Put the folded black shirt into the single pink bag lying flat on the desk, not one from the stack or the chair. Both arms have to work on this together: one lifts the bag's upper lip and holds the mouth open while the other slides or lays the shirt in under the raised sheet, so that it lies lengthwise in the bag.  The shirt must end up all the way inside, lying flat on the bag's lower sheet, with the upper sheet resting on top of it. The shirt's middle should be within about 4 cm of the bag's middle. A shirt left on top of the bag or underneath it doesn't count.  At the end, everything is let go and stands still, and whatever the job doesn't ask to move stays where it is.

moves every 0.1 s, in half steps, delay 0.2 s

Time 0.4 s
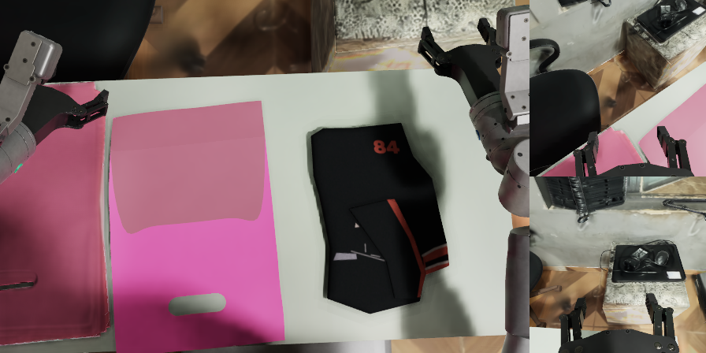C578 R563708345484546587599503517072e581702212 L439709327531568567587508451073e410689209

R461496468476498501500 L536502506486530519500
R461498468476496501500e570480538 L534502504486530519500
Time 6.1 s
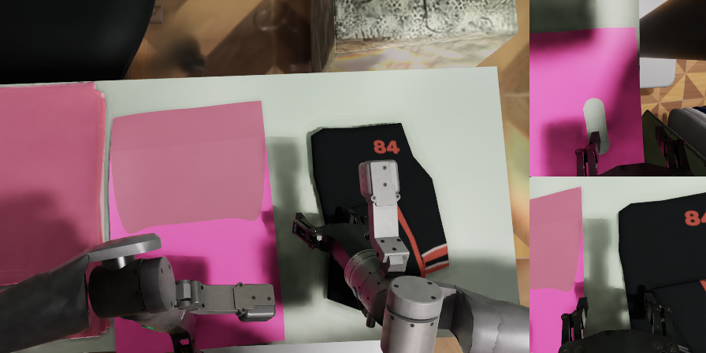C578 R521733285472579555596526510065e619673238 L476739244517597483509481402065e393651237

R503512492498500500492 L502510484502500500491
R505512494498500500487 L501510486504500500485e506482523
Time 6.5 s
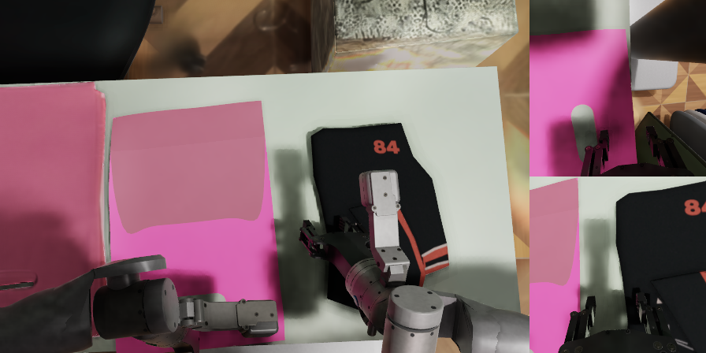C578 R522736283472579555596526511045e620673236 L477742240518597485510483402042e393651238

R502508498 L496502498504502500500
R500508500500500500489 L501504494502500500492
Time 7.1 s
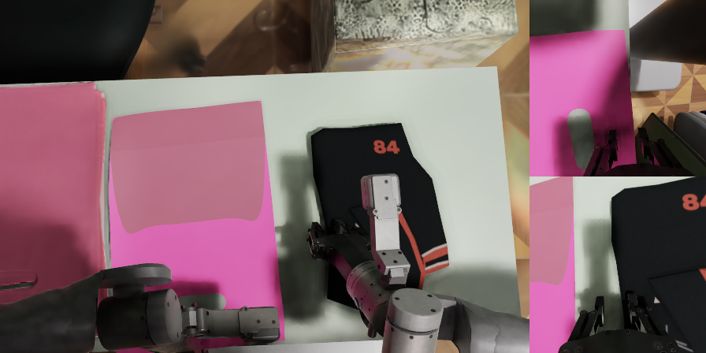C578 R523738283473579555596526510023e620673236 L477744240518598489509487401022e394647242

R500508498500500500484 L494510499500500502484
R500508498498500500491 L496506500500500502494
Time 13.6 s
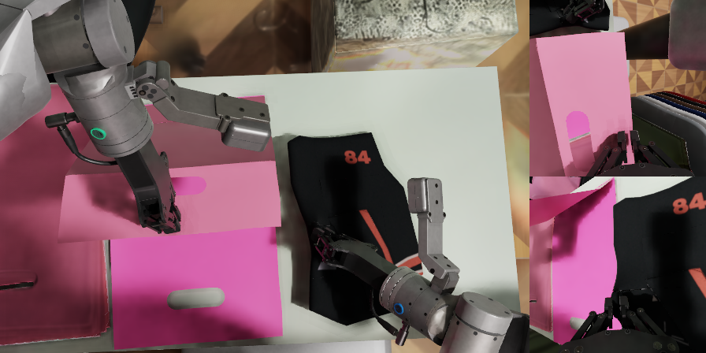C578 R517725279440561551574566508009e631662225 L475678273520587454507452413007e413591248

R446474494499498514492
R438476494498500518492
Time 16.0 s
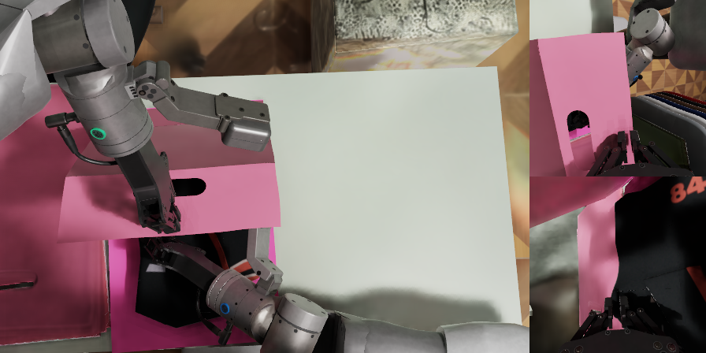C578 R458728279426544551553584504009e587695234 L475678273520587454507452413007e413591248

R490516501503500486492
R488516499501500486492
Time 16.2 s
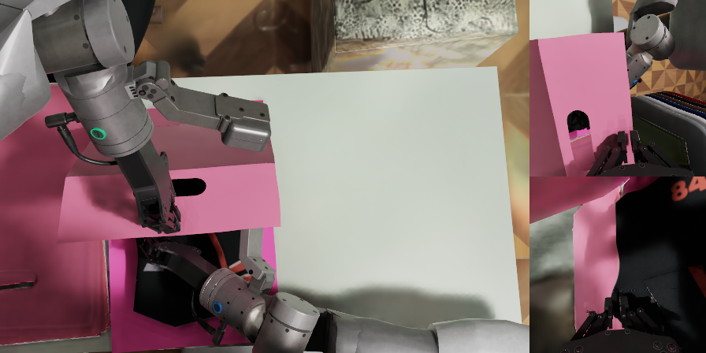C578 R457729279427546551556583505009e585695235 L475678273520587454507452413007e413591248

R490514499501500486492
R492514499502498484492
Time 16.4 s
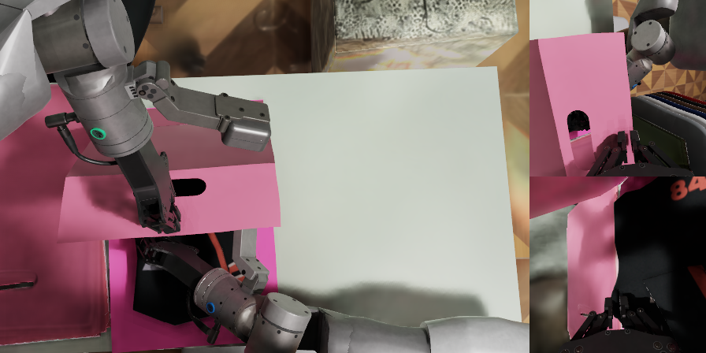C578 R456731279430550551561579505009e582696236 L475678273520587454507452413007e413591248

R492512499501498488492
R496508500e490504495
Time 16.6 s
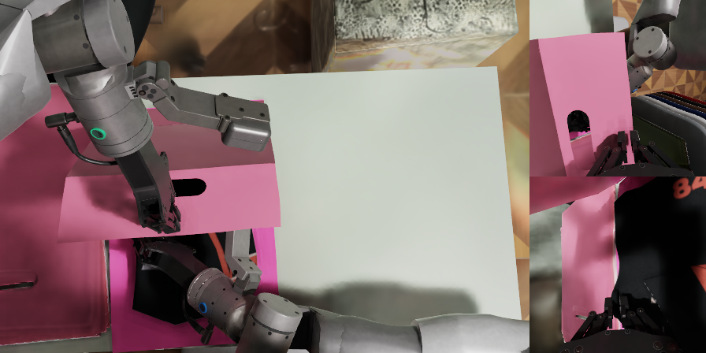C578 R455732279433554551565576506009e580696237 L475678273520587454507452413006e413591248

R500506498e497504492
R500506496
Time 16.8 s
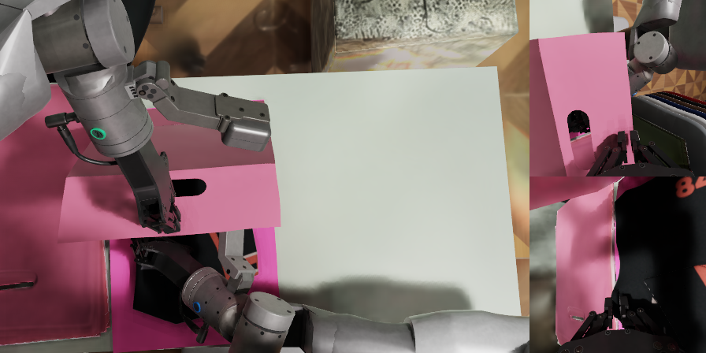C578 R454732280434554552566574507009e579696237 L475678273520587454507452413006e413591248

R500504498
R500504498
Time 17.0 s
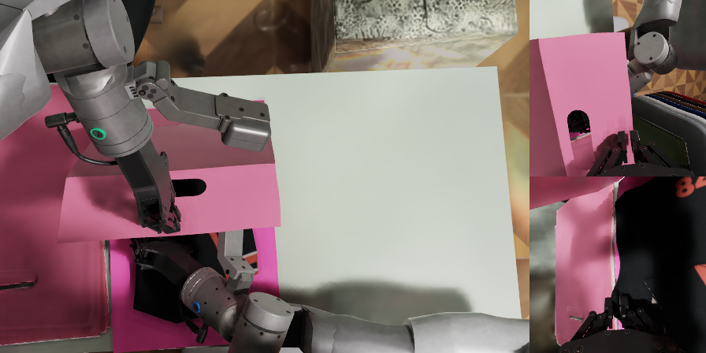C578 R455733280434554552566574507009e579696237 L475678273520587454507452413006e413591248

R500504498
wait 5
R500500500500500500514
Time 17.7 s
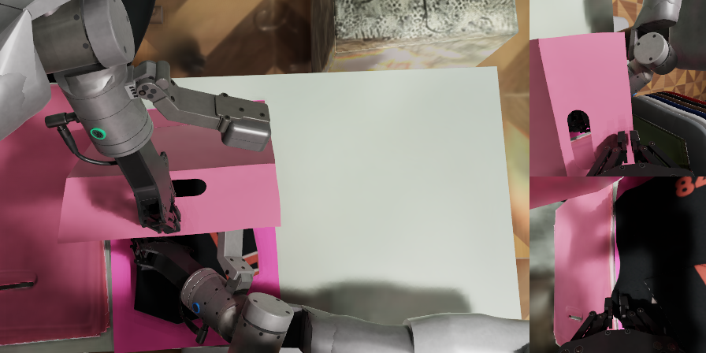C578 R455733280434555551567574507009e579696237 L475678273520587454507452413006e413591248

R500498500500500500506
R502494500500500500514
R504490500500500502509
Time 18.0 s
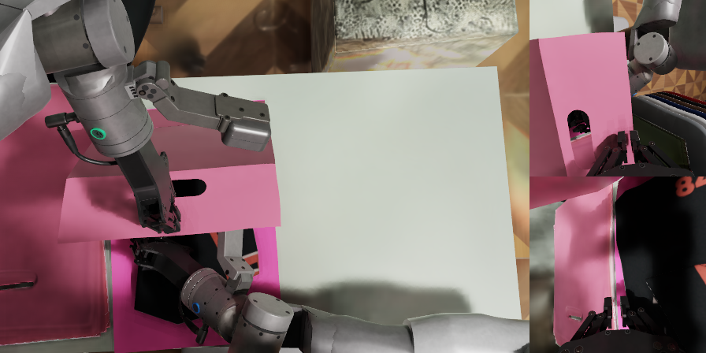C578 R455733279434555551567574506016e578696237 L475678273520587454507452413006e413591248

R521478496498500518511
R539470492497498532506
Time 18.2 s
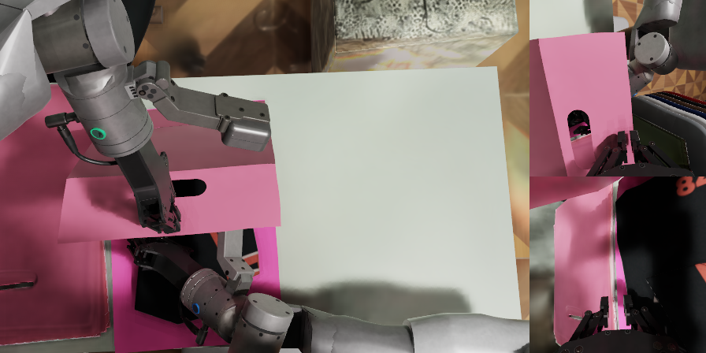C578 R455732279434555551566574507023e580696236 L475678273520587454507452413006e413591248

R563478496496500524508
R570482501497500512506
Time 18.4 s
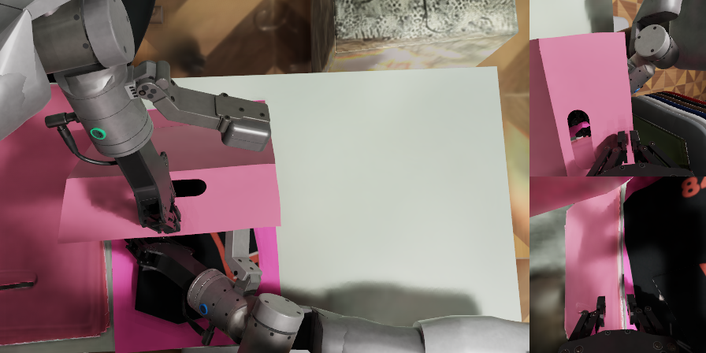C578 R456729278428549550559580507027e584696235 L475678273520587454507452413006e413591248

R570484503500500504511
R574488506500502500508
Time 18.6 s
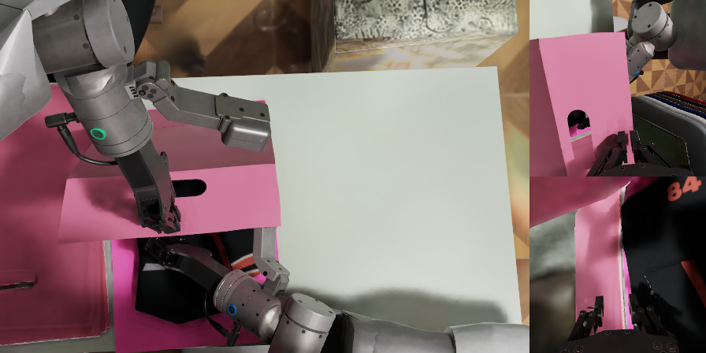C578 R464726278425543549553585506033e594694232 L475678273520587454507452413006e413591248

R564490505500500500505e557480476
R564492507500500500508e555476474
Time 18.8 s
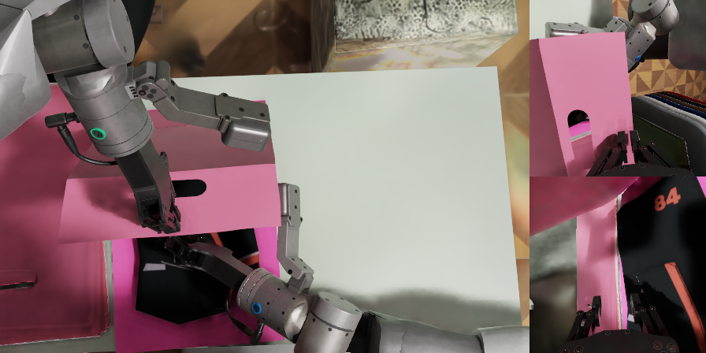C578 R470726278425543549553585506038e599692231 L475678273520587454507452413006e413591248

R569492509500502500508
R571492509500502500505
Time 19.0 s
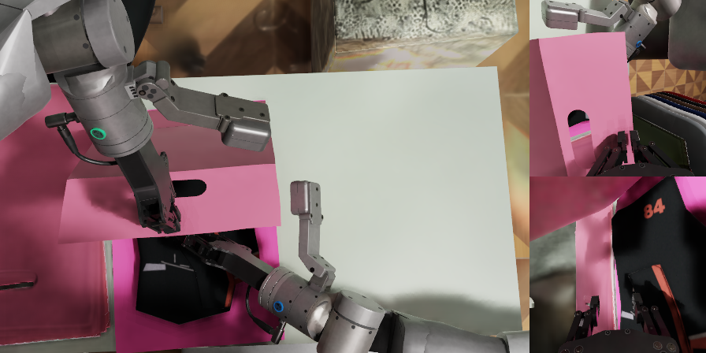C578 R478724279424543549552585506043e606688228 L475678273520587454507452413006e413591248

R569490509500500500508 L501508490502500500494
R571488511500500498507 L502516478504500500494
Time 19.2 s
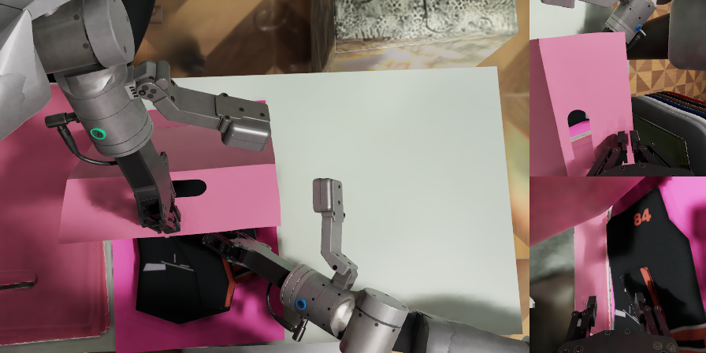C578 R485724280425543550552585506048e612685226 L475678273520587454507452413006e413591248

R563488513 L500516476e473522491
R561486514500500498507 L502526464504500500494e465530490
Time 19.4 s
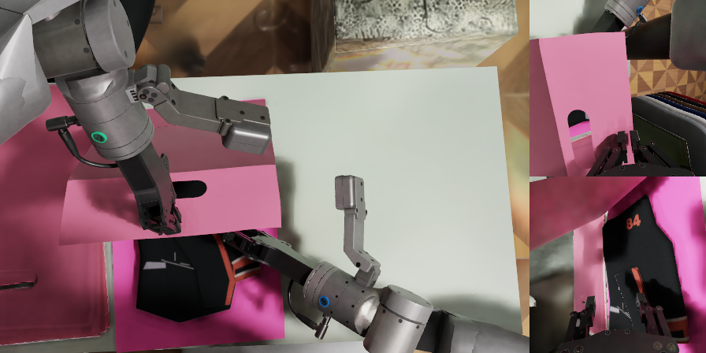C578 R490723280425543549553585506052e617682225 L475679272520587456508453412006e412592247

R567484517500500496507 L505540452506500499494
R562484519e536458480 L505538450506502499494
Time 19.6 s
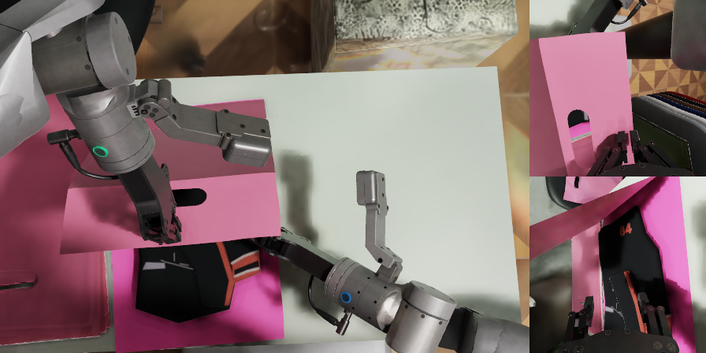C578 R498722282425544549553585506056e623676223 L475682269520588458509456411006e409595246

R556484518503502494507e532462479 L505542452506502501494
R556486518501502494506 L507550450506500501494
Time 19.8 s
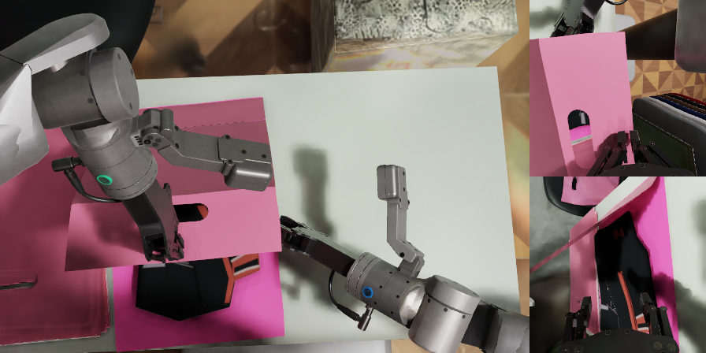C578 R503720283425545549554584506060e626672222 L475686265520589460508458410006e406597245

R560482520501500494500 L506554446506502501494e468548495
R539486516 L502532464e478536496
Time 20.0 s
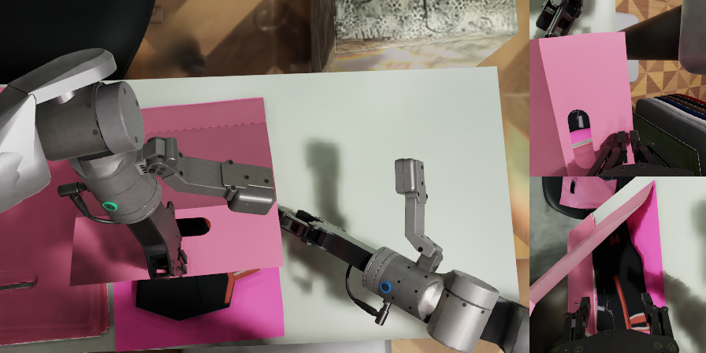C578 R510719285427546550556583506065e630667220 L476692260520591463509461408006e403600244

R538486518503500494506 L504534466502502498494
R550482521501500494506 L504552466508500499494
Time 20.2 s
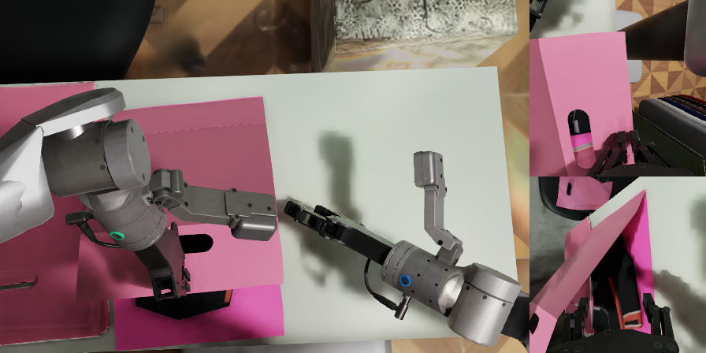C578 R515718287428548550558581506066e632663219 L476696255519591464508462408006e401604244

R561478529503502492500 L505556456506500501494
R534484518 L504558458506500501494
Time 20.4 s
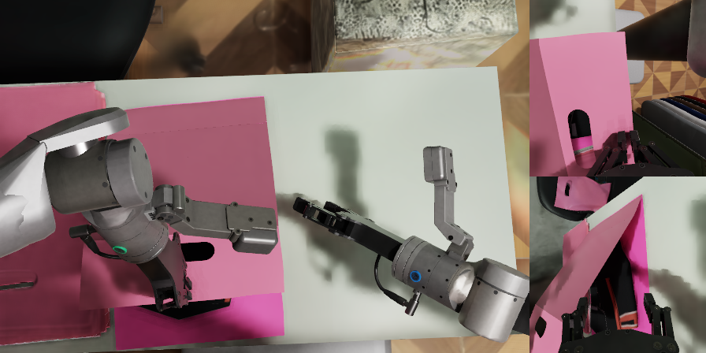C578 R519716288428549549559580506071e634659219 L476701253519593468509466406006e399607244

R510492505 L504562460506502501494
L502550466504502500494
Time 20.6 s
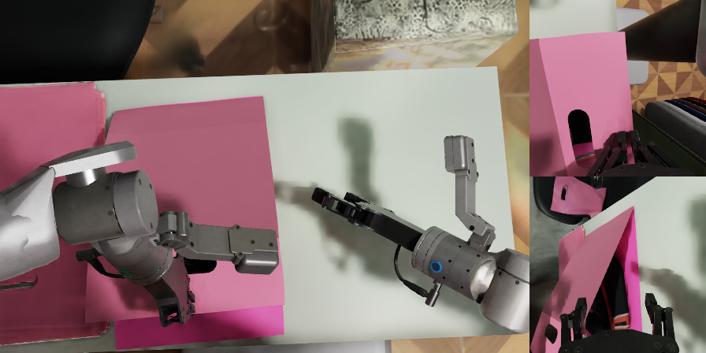C578 R524715291430550550561579507071e636655218 L477707250519594472509470405006e398611244

L501552468
L501562470
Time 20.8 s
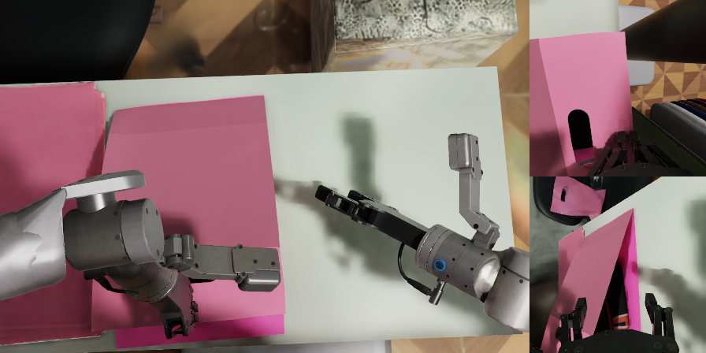C578 R523715290430550550561579507071e636655218 L477713248519595473508471405006e398613246

L501542474
L500538478e495536508
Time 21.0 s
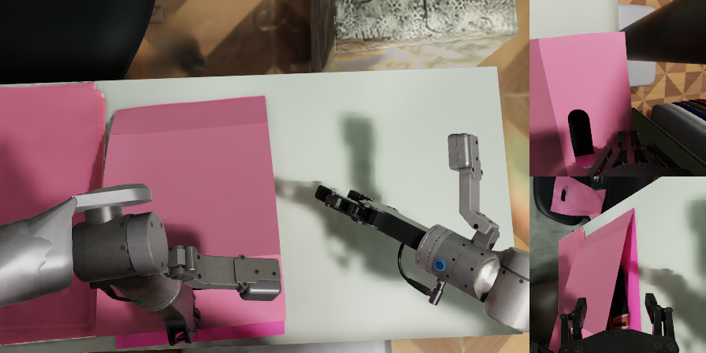C578 R523715290430550550561579507071e636655218 L477719246519595474508472404006e399615248

L500550482502500500494e491552505
L502550482504498498494
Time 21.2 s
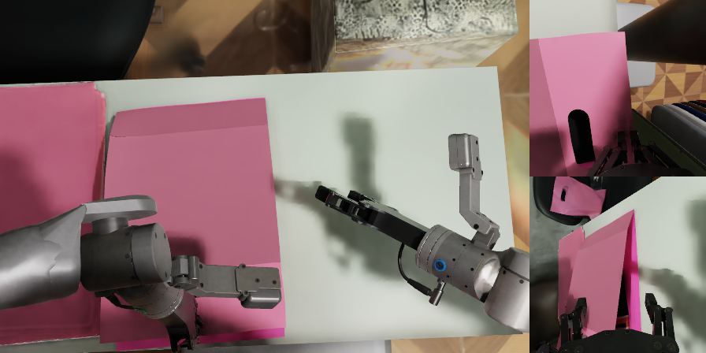C578 R524715290430550550561579507071e636655218 L477721245519595474508472404006e400617249

L501542486504500498494
L499530490
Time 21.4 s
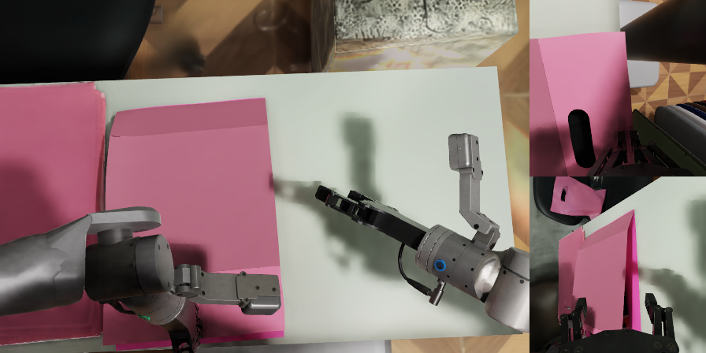C578 R524714290430550550561579507071e636655218 L477728243519595476509474404006e399623250

L499522490500500500494e496530500
L501512494502500500514e494524497
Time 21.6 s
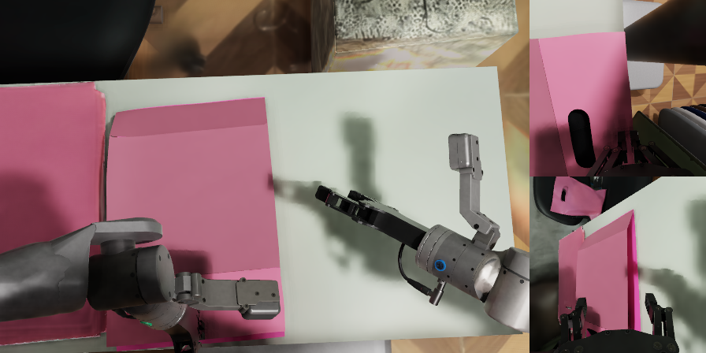C578 R524714290430550550561579507071e636655218 L477731243519596477508475403006e399625251

L502504496500498500507
hold
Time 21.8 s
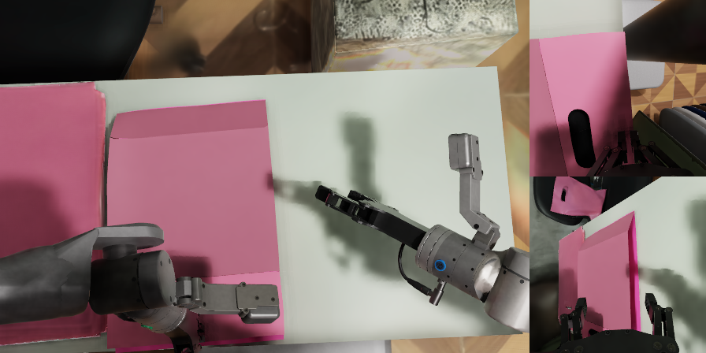C578 R524714290430550550561579507071e636655218 L477733242519596478508476403008e399627251

hold
hold
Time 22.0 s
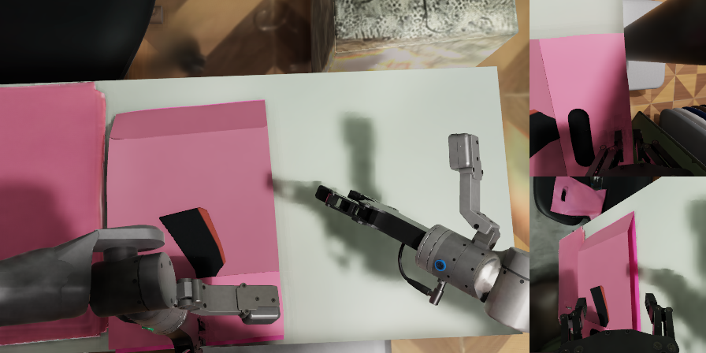C578 R524714290430550550561579507071e636655218 L477733242519596478509476403014e399628250

hold
L500494500500500500513
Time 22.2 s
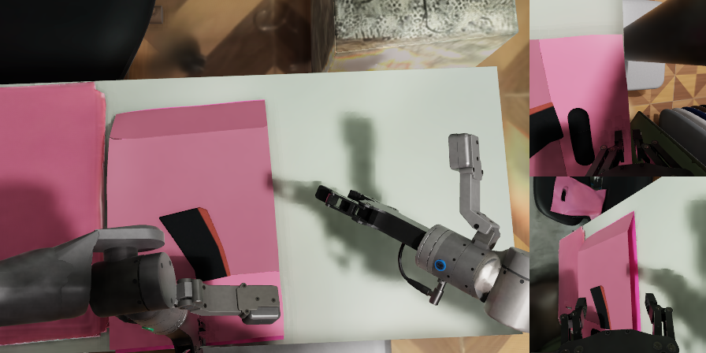C578 R524714290430550550561579507071e636655218 L477733242519596478509476403013e399628250

L500490504500500500513
L500466520500500500521
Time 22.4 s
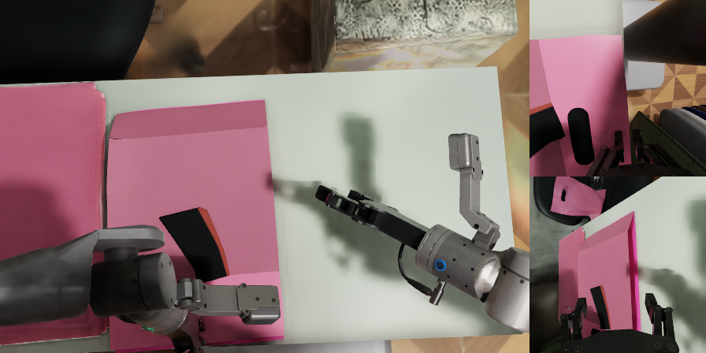C578 R524714290430550550561579507071e636655218 L477733242519596478509476403015e398627250

L498448536500500500514
L499464532502500498508
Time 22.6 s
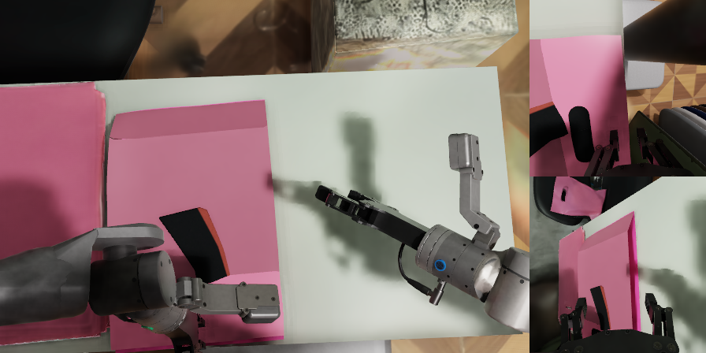C578 R524714290430550550561579507071e636655218 L477730243518595477509475404030e398626250

L494468538504500500517
L491458543502500500516
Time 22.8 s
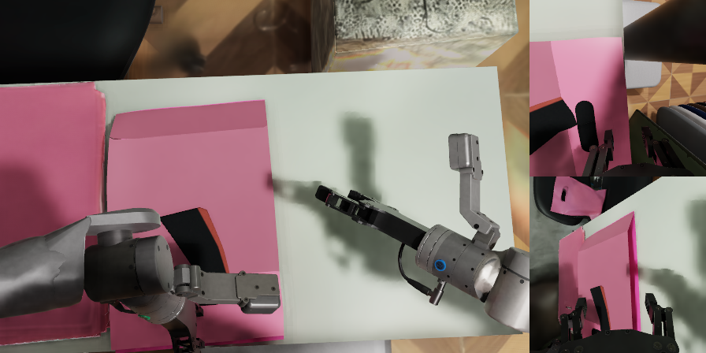C578 R524714290430550550561579507071e636655218 L477725246519596477508475403037e398623249

L493460550504500500510
L491468543502498500521
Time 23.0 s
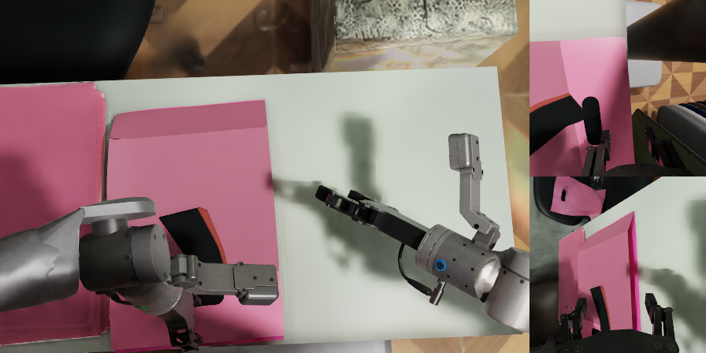C578 R524714290430550550561579507071e636655218 L476721249519595476508475404051e397620247

L490474535502500500519
L493478531502500500512
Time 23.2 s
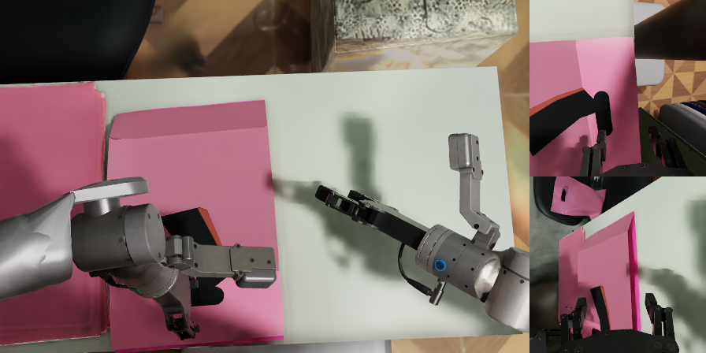C578 R524714290430550550561579507071e636655218 L476718253519595477508475404060e397618246

L494482523
L494486519
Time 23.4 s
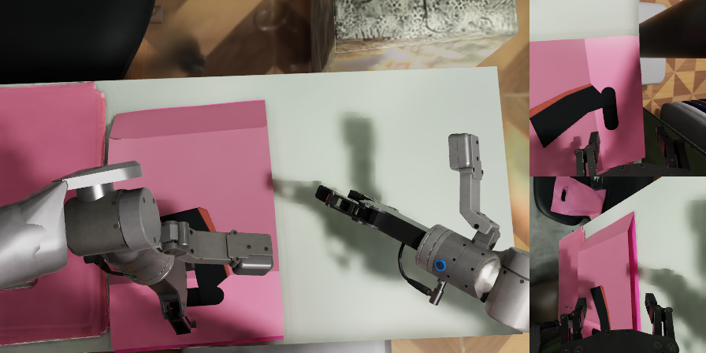C578 R524714290430550550561579507071e636655218 L475715256519596477508475403071e397616246

L494490515
L495492514
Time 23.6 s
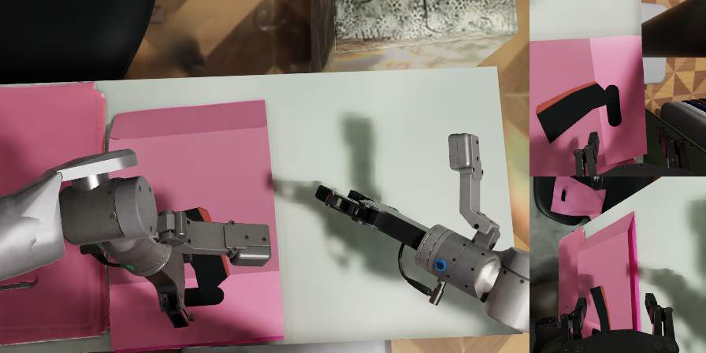C578 R524714290430550550561579507071e636655218 L474714258519596477508475403071e398615246

L495492514
L497492514
